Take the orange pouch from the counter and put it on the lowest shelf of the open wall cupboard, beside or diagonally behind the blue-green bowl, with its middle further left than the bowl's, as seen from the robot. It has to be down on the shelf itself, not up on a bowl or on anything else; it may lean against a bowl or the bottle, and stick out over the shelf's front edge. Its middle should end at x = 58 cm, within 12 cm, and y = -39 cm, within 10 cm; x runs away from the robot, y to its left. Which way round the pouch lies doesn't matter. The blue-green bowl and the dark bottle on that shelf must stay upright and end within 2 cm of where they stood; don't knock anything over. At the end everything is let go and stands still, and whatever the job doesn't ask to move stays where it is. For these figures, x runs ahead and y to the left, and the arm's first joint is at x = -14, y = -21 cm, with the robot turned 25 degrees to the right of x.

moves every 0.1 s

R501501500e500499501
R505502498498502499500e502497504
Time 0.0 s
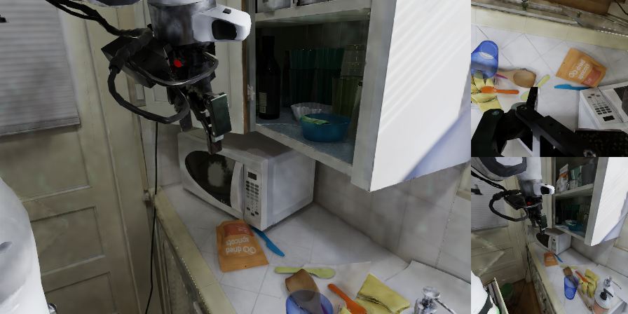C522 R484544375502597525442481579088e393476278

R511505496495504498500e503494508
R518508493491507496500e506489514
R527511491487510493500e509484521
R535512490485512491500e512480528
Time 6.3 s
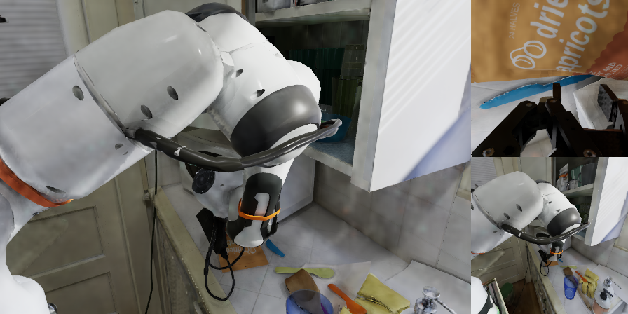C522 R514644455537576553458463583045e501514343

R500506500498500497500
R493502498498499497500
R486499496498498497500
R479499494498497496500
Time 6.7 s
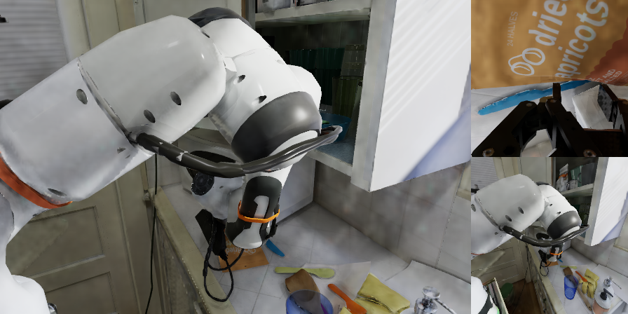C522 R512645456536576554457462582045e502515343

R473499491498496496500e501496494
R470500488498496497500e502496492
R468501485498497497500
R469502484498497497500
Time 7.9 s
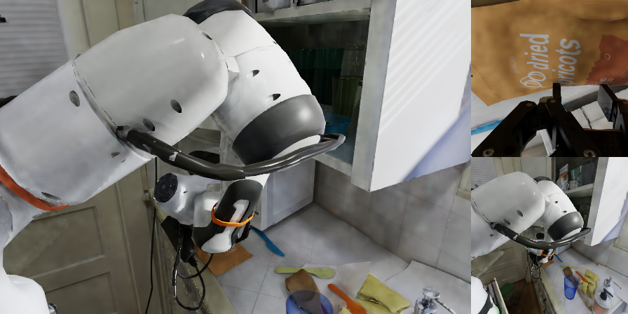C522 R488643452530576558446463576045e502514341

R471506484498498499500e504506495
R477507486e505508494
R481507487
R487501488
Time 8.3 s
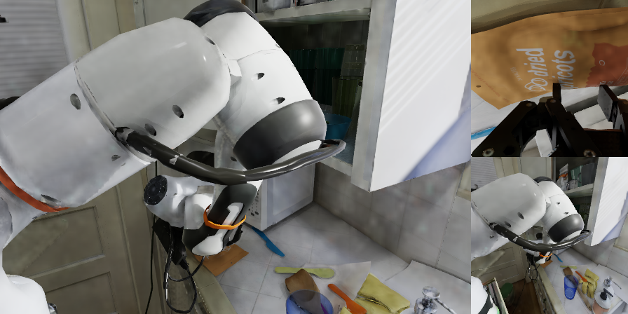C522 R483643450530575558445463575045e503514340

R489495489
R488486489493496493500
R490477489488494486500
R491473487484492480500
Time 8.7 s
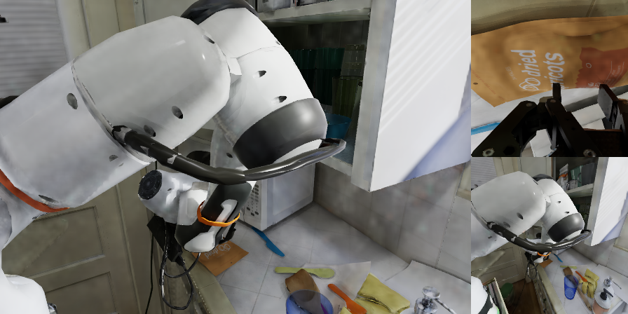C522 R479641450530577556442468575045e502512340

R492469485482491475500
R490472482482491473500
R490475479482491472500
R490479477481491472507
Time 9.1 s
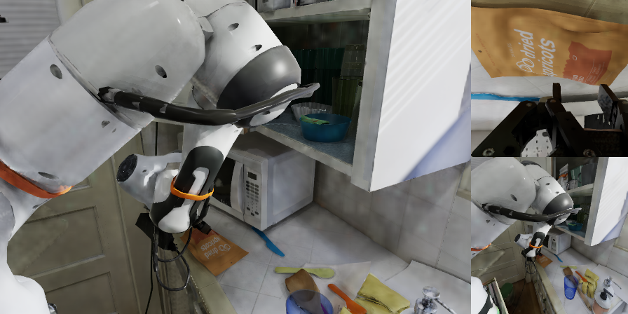C522 R474635449540578548431492572046e493502348

R490481476481491472507
R491481476481491472507
R491481476481490472500
R491482476481490473500
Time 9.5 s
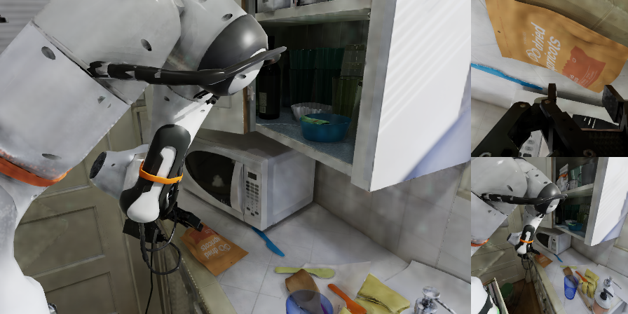C522 R468631445553575540425520563054e484496356

R491483477482491473500
R491485477482491473500
R490487477481491473500
R490490478481491473506
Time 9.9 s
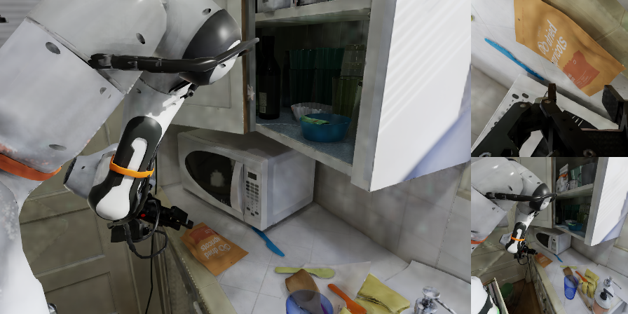C522 R462629442565567535427545551055e475494364

R490492478481491473506
R489495479481491473500
R488498480481491473500
R487503481481491474500
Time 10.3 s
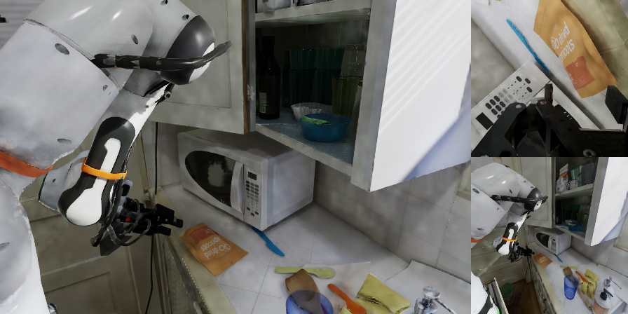C522 R457628437576556533435568535060e466496373

R486507483480492474500
R485510484480493474500
R484512485480493474500
R484512486481493476500
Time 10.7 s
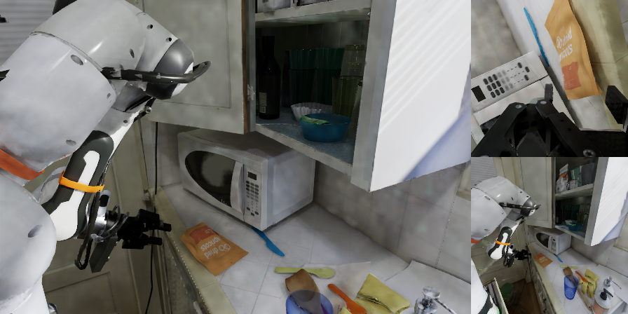C522 R450631434583544533449584516060e456503382

R486511487483495478500
R491508488486496480500
R497503491489498484500
R499501492491499486500
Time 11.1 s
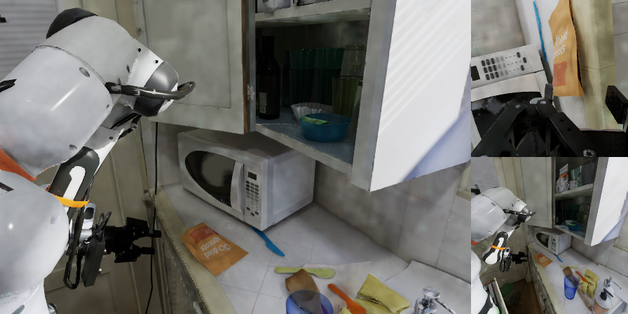C522 R445635432587536534461592504060e449511388

R501499492492500487500
R500498492492499487500
R499498492492499487500
R498497492492499487500
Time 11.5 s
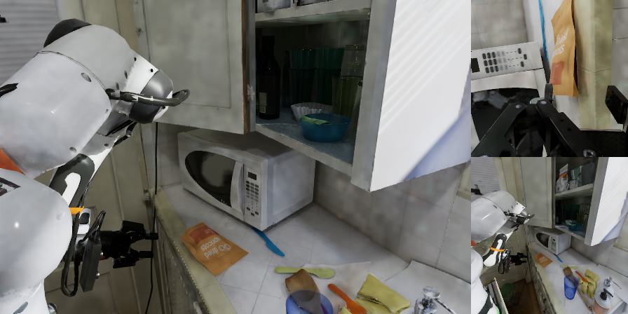C522 R443637431588532535467594498060e445515390

R497497492492499487500
R500496493493500489500
R502494493495500491500
R505493494496501492500
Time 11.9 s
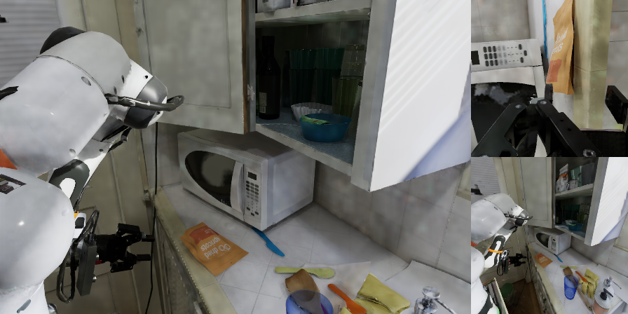C522 R441638430589529535471596494060e443518392

R506492495497501493500
R506491495497502493500
R506491495497501493500
R504493496498501494500
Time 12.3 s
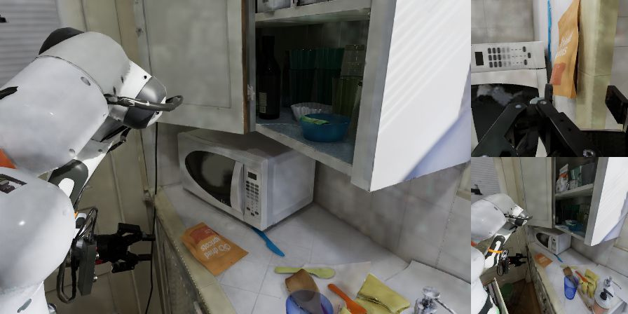C522 R442637430590526534475596492060e442518392

R502496498499500496500
R500498499
R500499500
hold
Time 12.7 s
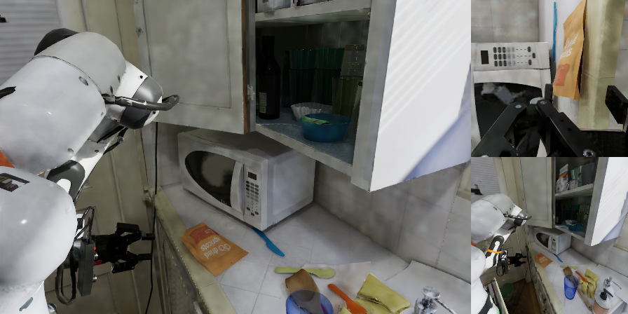C522 R442636429591524534478597491060e440518392

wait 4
R511503508499495502500
R522506517499489503500
R532509526498484505500
R538510528497481506500
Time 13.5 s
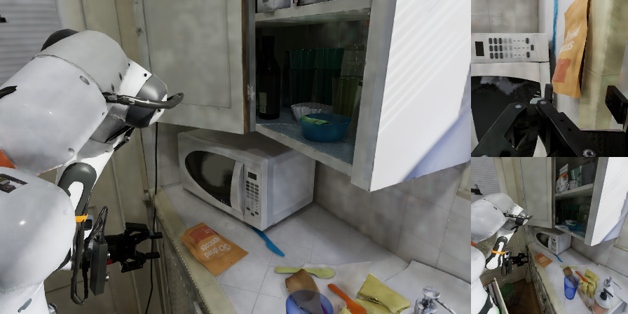C522 R448638435588524541478597489060e444517391

R538508527496481507500
R535505526496481506500
R528503522497485505500
R522502519498489504500
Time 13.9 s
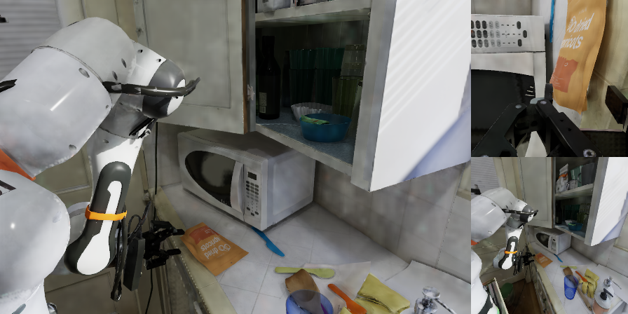C522 R461642443581528552477596484060e452514388

R511501512498492503500
R507502511498494503500
R506503512499495503500
R508504513499496503500
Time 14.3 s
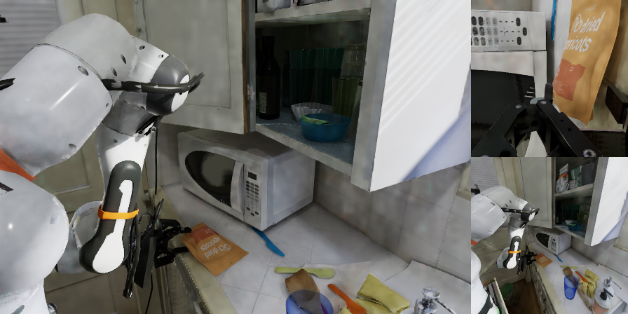C522 R465642446579528554477596483060e454513387

R507503511499496503500
R506503509499497503500
R505503508499497503500
R505504508498497503500
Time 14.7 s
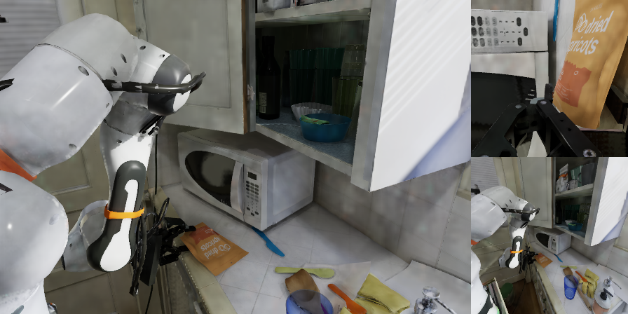C522 R468642448579528554477596484060e454513387

R504504508498496503500
R504504508498496503500
R505504508499497504500
R505504507499497504500
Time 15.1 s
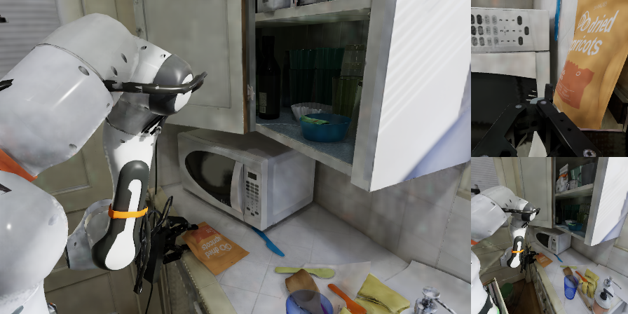C522 R469642449579528554477596484060e455513387

R503504505498497504500
R501504504498497504500
R500504503498497503500
R500504503498497503500
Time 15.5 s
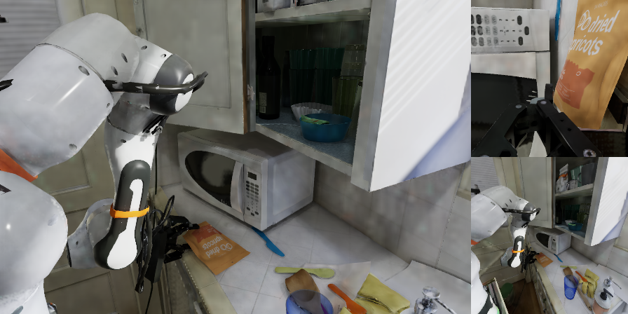C522 R470642450579528555477596483060e455513387

R500504503498497503500
R500504502499497503500
R501504502499497503500
R501504501499497503500
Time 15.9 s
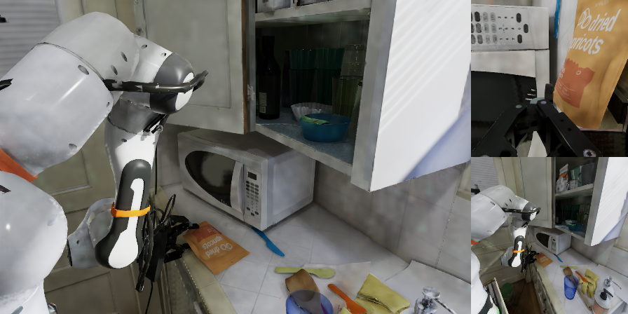C522 R469642450578529555477596482060e456512387

R501504500499498503500
R501504500
R501504499
R501504499
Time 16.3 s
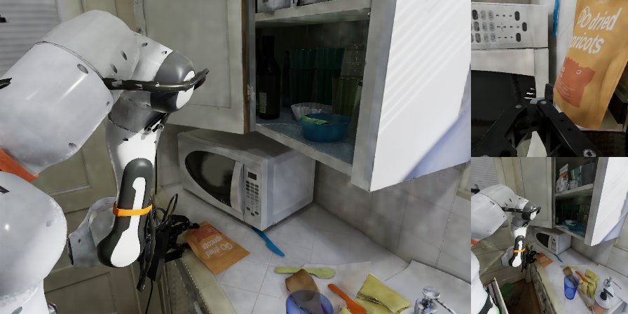C522 R469642451577530556476595482060e456512386

R501504499
R501504498
R501504498
R501504498
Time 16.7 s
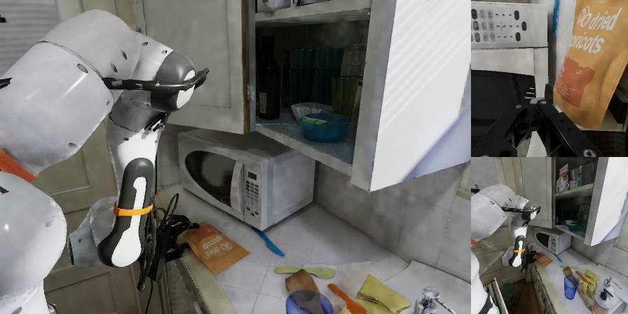C522 R469642451577531556476595482060e456511386

R501504498500500501460
R501504498500500501460
R502502499500500500460
R502499499501501500460
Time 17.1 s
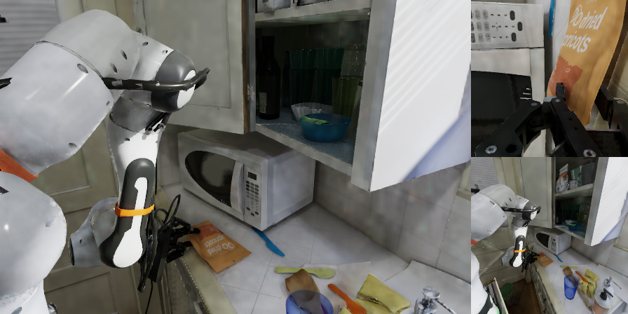C522 R470644450576532556475595481033e456511386

R501498500501501500463
R499498500501500500472
R497499500501500500476
R497499500501500500476
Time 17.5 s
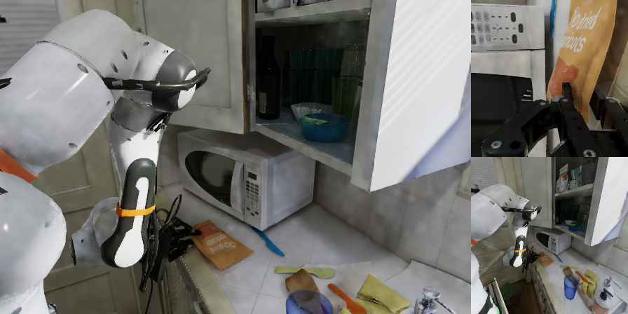C522 R470643451576532556475595481024e457511386

R497499500501500500476
R497499500
R497499500
R497499500
R497500499
R497500499
R498500499
R498500499
R499501499
hold
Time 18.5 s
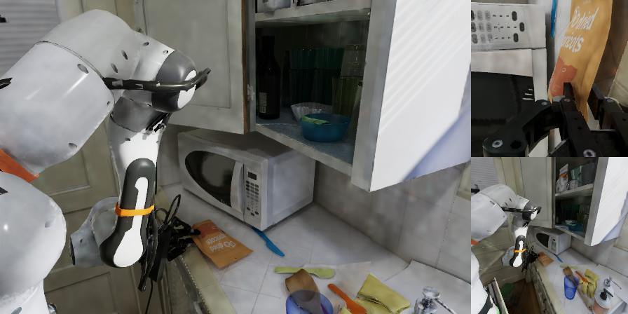C522 R470643451576531556475595482022e457511386

hold
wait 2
R500479499494499494490
R501458499489499488490
R505443495484498483490
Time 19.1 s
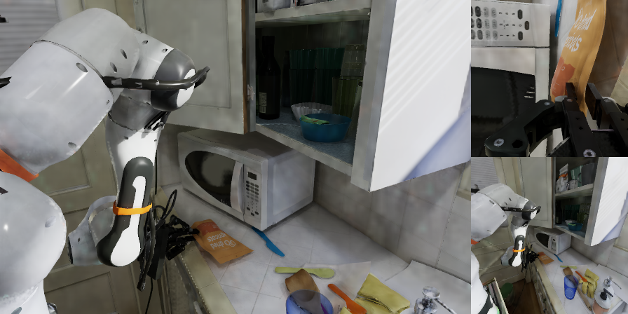C522 R469640451577530556480595477015e456509385

R509432493482498481483
R514429488481497479488
R518431485481497479495
R519434482480497479500
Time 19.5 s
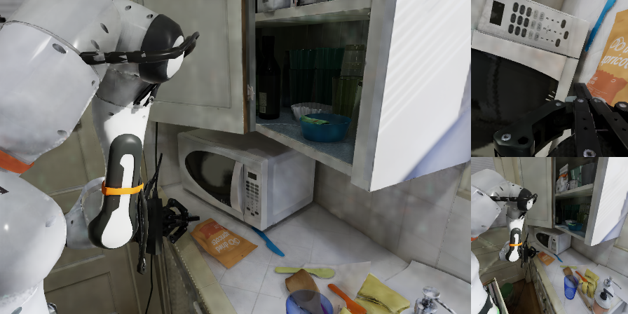C522 R472624449581525553498592460000e453498380

R519436481480498479500
R500500500500500500500
R500500500500500500500
R499509501
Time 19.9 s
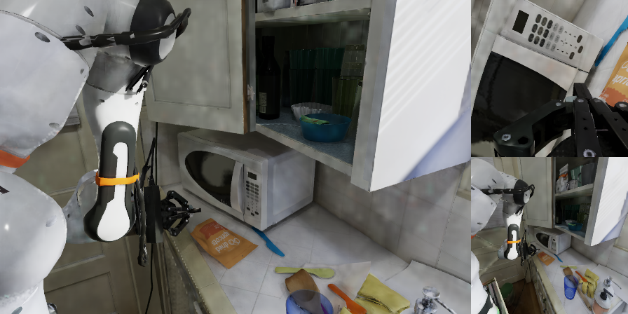C522 R473618446582523553505589454000e451492377

R503503502
R504498505
R505496506
R505496505
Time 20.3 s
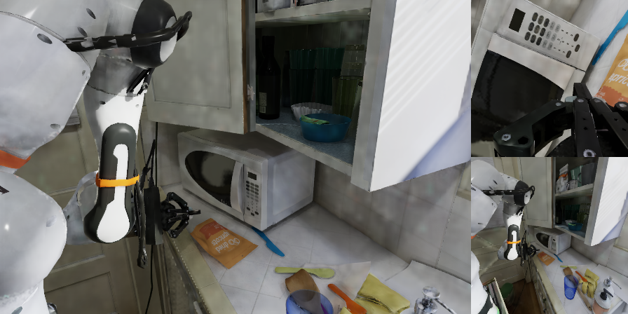C522 R473619446582523553505589454000e451493378

R504497503
R503499502
R501499501
hold
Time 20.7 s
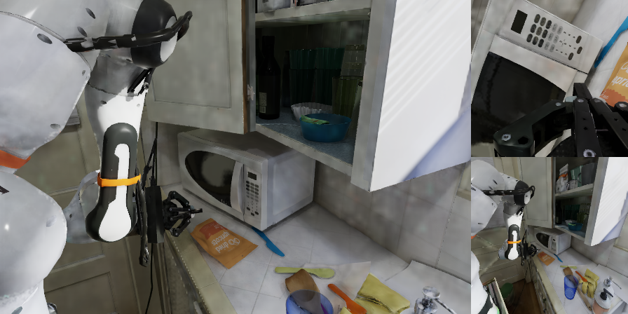C522 R474618447582522552505588454000e451493378

hold
hold
R501501500503504506514
R503502500507508512507
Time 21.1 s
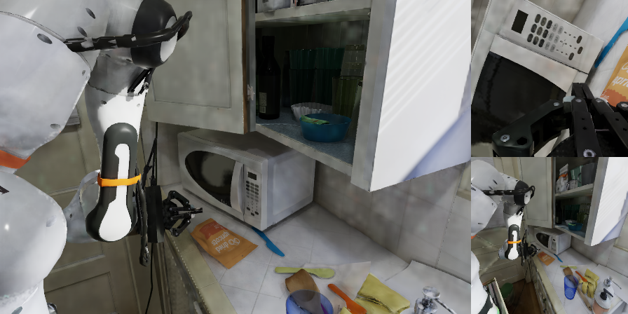C522 R474618447582523552505589454008e451493377

R504503499510512518511
R506504497512514522500
R507503496513515524513
R507502495513516525508
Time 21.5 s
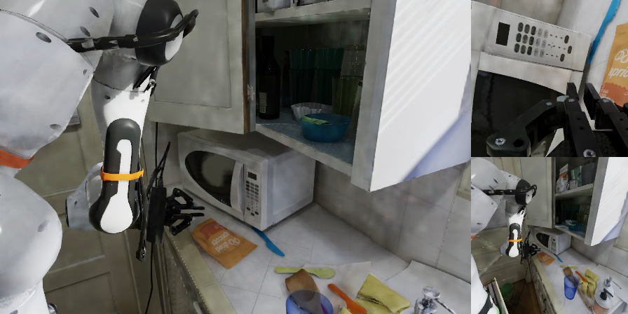C522 R476620448583532546484592465018e454492375

R506501495514516525513
R505500495514516524507
R504501495514516524513
R504501495513516524507
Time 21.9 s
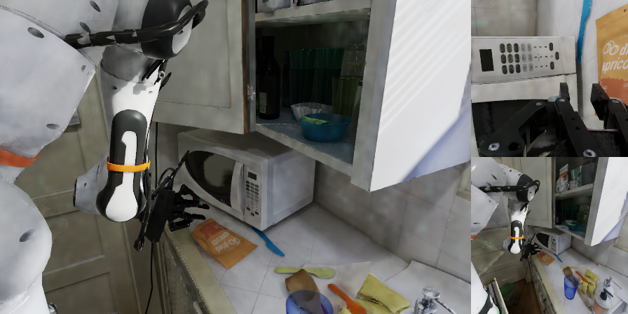C522 R478621448581544539460590480033e459489371

R504502496513516524511
R504501496514516524506
R503501496514516524511
R503501496514516523506
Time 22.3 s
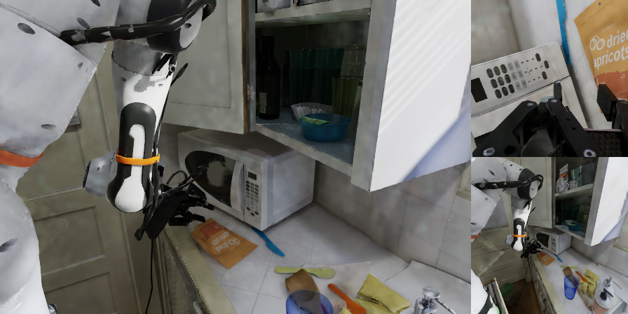C522 R480623448575556535440580498046e463487366

R502501496513516523511
R502502496513516523506
R502502496514516524511
R502502497514516524506
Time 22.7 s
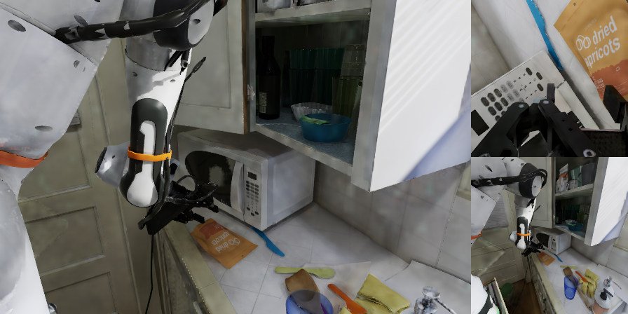C522 R482624448566567533426565516058e467485362

R502501497514516523510
R502501497513516523505
R501501498513516523509
R500501499513516523505
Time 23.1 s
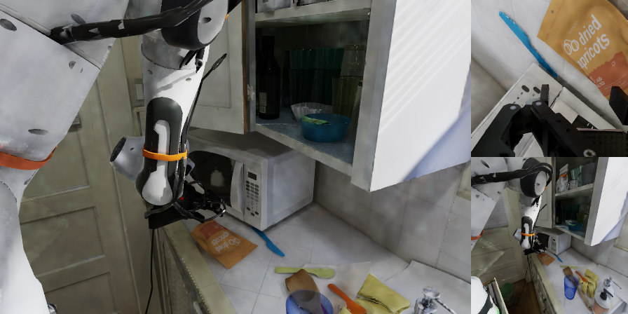C522 R483626447556576533418545534069e472485357

R500502499514516523510
R500503500514516523506
R500504501514515524510
R500506503514515524506
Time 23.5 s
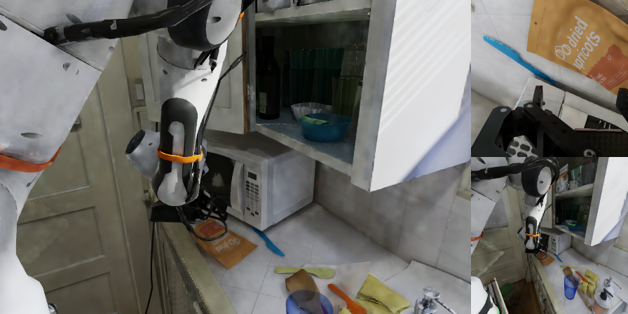C522 R485627446545582535417523551081e477485352

R500507504514515524510e525513485
R500508505514515524505e527516485
R498506505511511518500
R497504505507507512500
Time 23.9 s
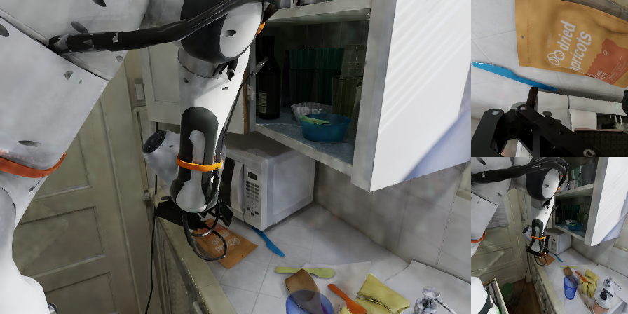C522 R487629446534585540421503562088e482488349

R494501505505505508500
R493499506504503505500
R493497505503502504500
R495497504503502504500
